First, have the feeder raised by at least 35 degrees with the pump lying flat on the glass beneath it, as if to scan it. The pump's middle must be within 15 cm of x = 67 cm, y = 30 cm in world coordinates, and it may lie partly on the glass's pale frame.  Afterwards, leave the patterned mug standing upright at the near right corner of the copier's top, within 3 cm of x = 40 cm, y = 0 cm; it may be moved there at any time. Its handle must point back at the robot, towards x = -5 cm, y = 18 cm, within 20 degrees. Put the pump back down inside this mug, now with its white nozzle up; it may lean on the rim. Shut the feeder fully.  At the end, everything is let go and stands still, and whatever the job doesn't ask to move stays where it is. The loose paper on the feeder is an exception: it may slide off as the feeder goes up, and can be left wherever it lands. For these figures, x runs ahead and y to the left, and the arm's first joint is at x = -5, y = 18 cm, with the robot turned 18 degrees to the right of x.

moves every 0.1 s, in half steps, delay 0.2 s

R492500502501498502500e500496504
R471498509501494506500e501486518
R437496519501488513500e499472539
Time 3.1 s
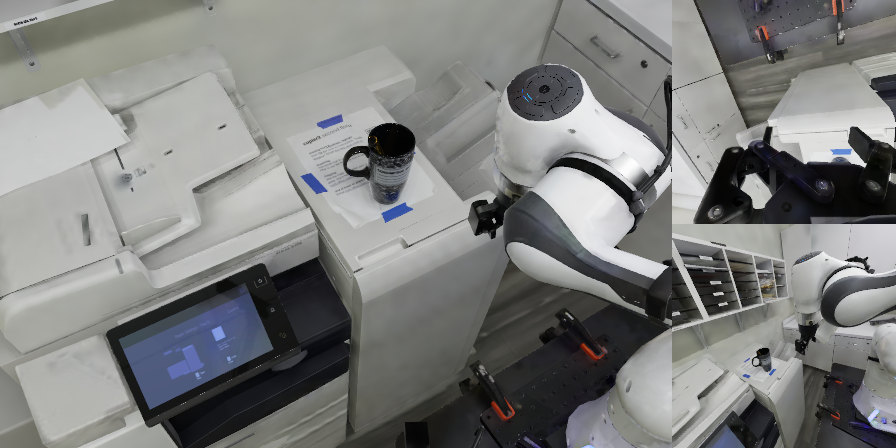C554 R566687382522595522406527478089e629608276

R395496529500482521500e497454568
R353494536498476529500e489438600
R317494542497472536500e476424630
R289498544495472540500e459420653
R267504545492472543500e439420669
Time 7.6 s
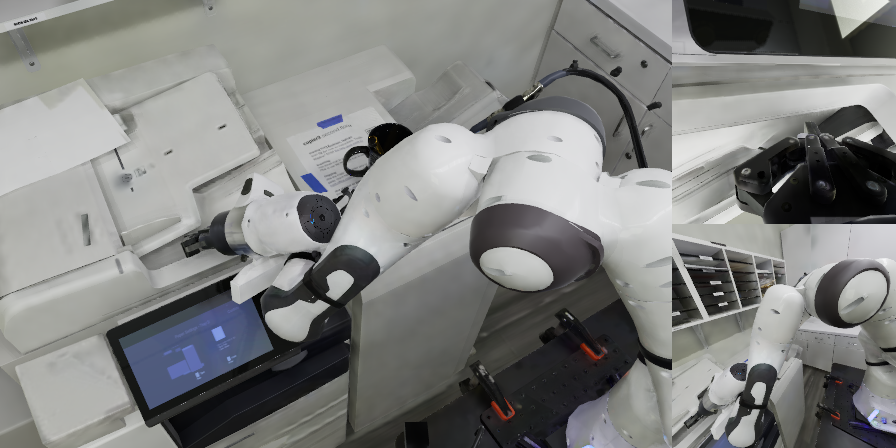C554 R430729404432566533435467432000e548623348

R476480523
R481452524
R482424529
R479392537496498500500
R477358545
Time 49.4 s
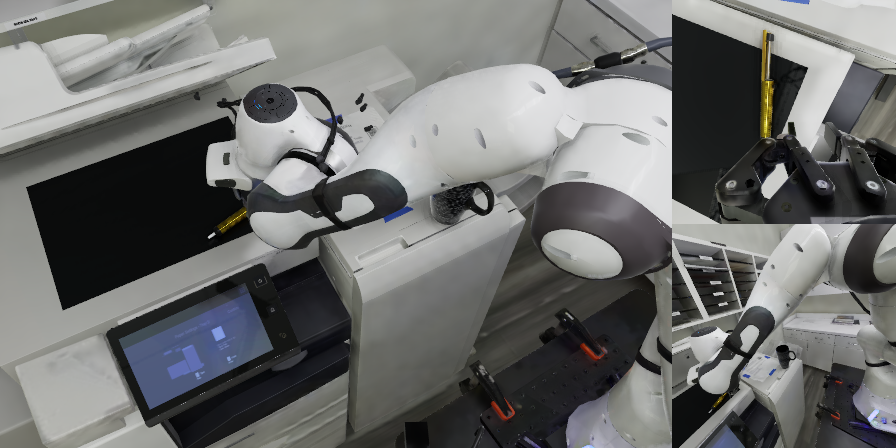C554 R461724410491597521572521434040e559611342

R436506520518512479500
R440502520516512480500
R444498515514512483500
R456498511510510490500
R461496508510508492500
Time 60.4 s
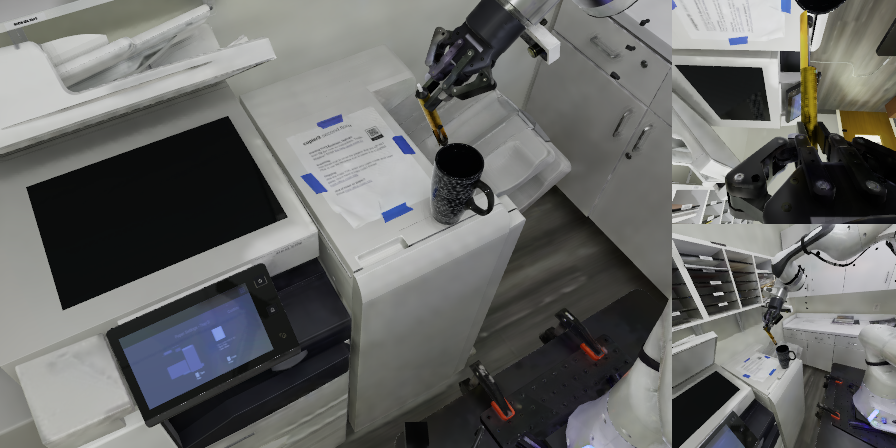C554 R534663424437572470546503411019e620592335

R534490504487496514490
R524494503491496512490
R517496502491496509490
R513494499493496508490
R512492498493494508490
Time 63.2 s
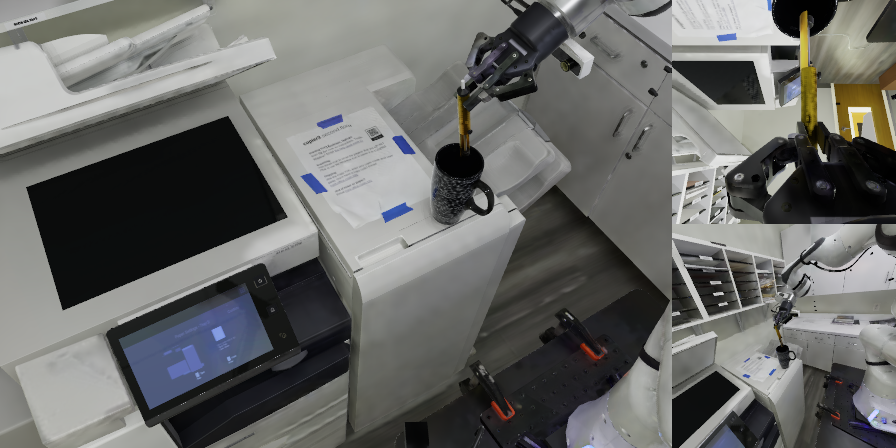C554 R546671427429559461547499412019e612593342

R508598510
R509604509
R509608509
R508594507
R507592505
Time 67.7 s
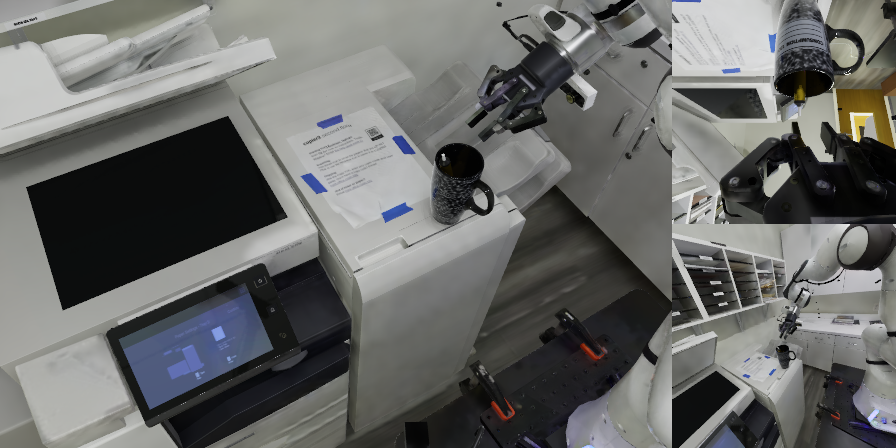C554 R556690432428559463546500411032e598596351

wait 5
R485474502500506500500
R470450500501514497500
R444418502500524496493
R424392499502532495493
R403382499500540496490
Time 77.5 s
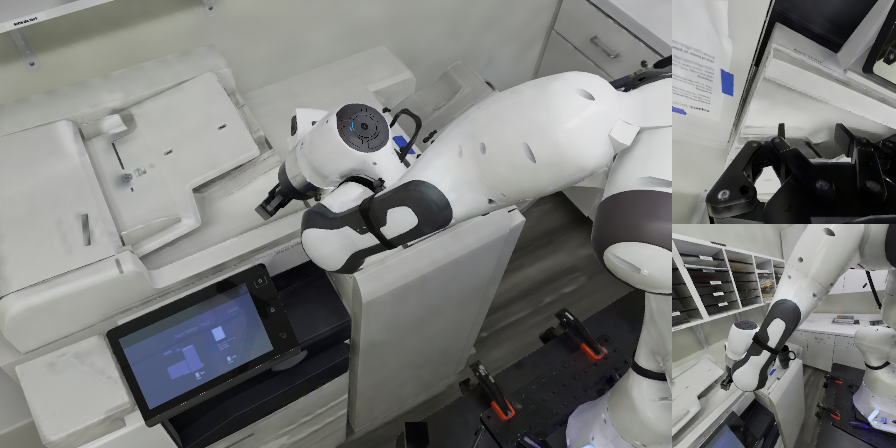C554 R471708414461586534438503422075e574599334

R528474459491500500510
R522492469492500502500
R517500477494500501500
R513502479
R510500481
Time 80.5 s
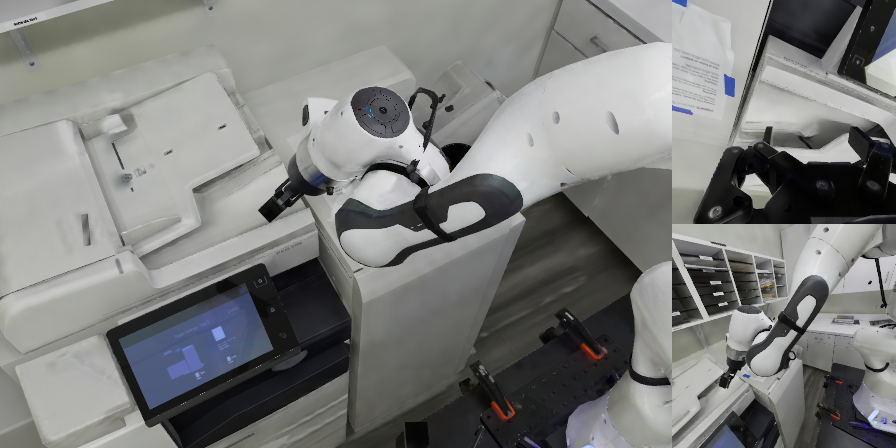C554 R475703409461587531438500422089e584594333

hold
hold
hold
hold
hold
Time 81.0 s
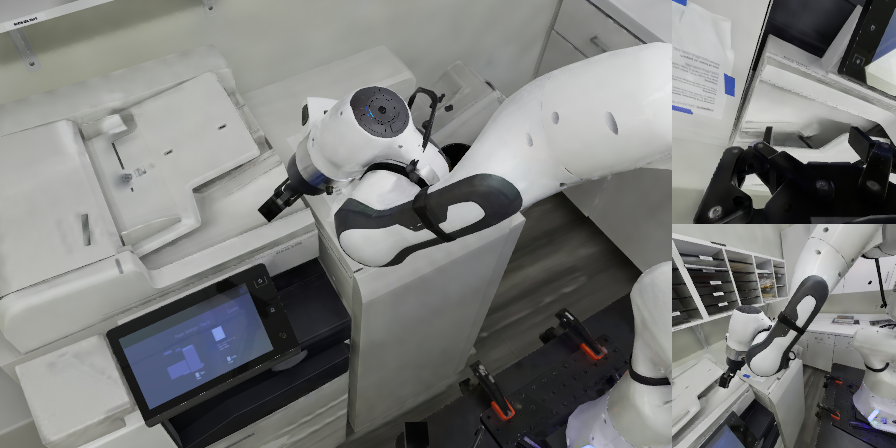C554 R475703409461587531438500422089e584595333

hold
hold
hold
hold
hold
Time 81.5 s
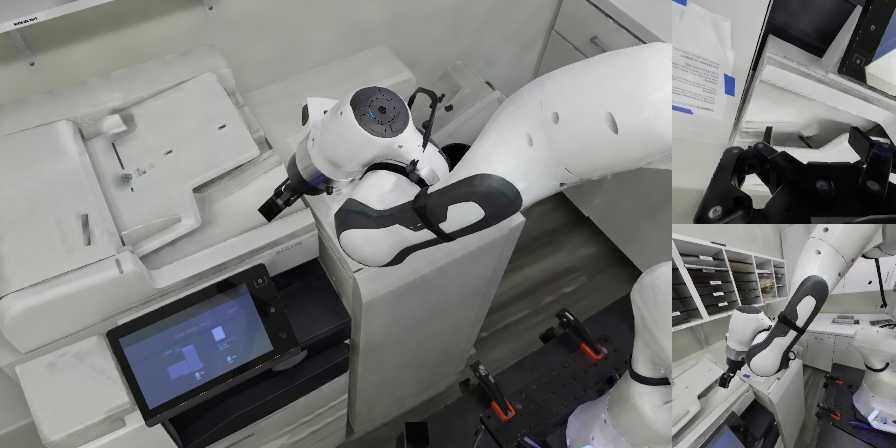C554 R475703409461587531438500422089e584595333

done
